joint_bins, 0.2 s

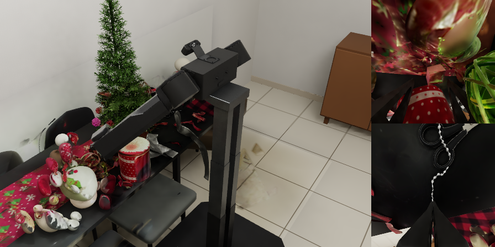R joints -48 28 51 -21 21 62 0, 582 -398 780, 3 11 -99, 96 -28 0, 0. L joints 41 -41 -77 76 112 38 -33, 522 242 805, 10 -28 -96, 36 -88 29, 68. Torso joints 0. Base. Camera -711 1196 2069, 51 -65 -56, -78 -62 0

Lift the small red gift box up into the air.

129 130 126 127 125 128 131 1 125 130 131 126 126 128 127 175 128 128 128 128
